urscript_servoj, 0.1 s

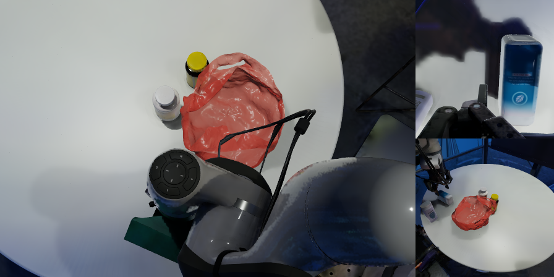R joints -4 7 18 -148 0 153 95, 430 102 81, 0 -1 -100, 99 16 0, 68. Camera 314 199 1184, 14 -21 -97, -83 -56 0
servoj([-0.0722, 0.1144, 0.3058, -2.5901, -0.0059, 2.6726, 1.6599])
rq_move(57)

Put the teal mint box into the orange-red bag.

servoj([-0.0724, 0.1219, 0.3028, -2.5877, -0.0113, 2.6769, 1.6625])
